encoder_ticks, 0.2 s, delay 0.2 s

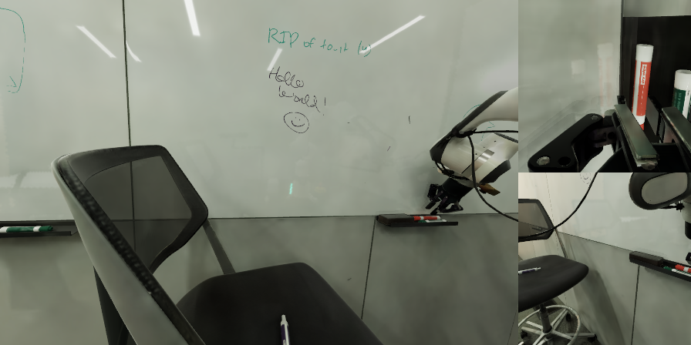R joints -28 26 -4 -109 47 162 -151, 621 -401 159, 53 -10 -84, -82 17 -54, 26. Camera 109 568 403, 92 -36 -15, -36 -93 5
1724,2347,2000,806,2578,3893,324,26

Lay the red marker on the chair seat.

1729,2343,1997,805,2561,3889,332,26
